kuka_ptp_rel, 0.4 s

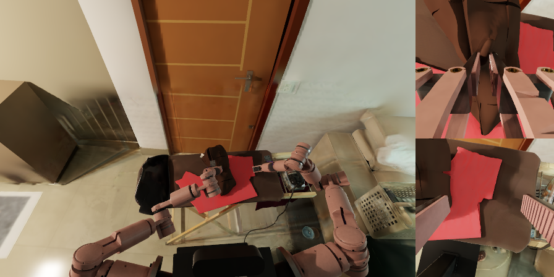R joints -33 59 76 -117 51 125 43, 462 -278 202, 49 10 -87, 18 -98 -1, 81. L joints -140 -124 135 -64 6 89 -75, 513 -40 120, 54 -21 -81, -2 -97 24, 11. Camera -58 46 1129, 62 -4 -78, -7 -100 -1

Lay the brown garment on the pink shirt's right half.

R: PTP_REL {A1 0.14, A2 0.23, A3 -0.21, A4 0.12, A5 -0.13, A6 0.23, A7 0.13}
R: GRIP(81.3)
L: PTP_REL {A1 -0.21, A2 1.83, A3 3.62, A4 1.91, A5 -2.85, A6 -2.87, A7 -2.97}
L: GRIP(0.0)
